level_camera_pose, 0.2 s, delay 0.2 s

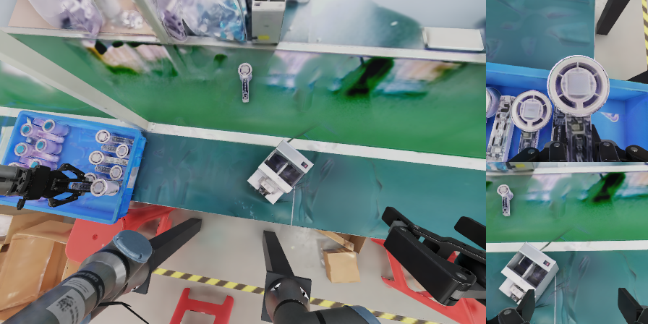R 222 237 -41, 6 88 47, 99 0 -14, 88. L -568 537 -8, 36 93 -11, -6 -9 -99, 26. Camera 654, -6 99 14, 100 7 0
R556559240506588547599500486088 L358634248536593489494491401026

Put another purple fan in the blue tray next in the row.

L349636238542590493485500401000
